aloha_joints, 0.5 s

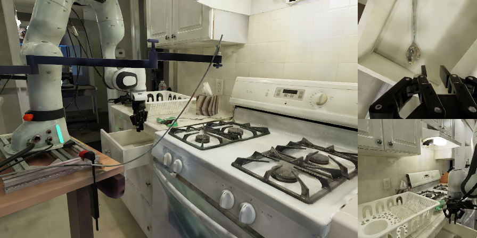R joints -5 19 -1 -152 -1 173 69, 416 -38 -19, 2 1 -100, 95 30 3, 25. Camera -278 -930 323, 73 64 -25, 66 -75 1
[-0.093, 0.330, -0.010, -2.646, -0.023, 3.015, 1.198, 0.30]

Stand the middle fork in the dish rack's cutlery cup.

[-0.308, 0.186, 0.054, -2.404, 0.150, 2.659, 0.609, 0.42]
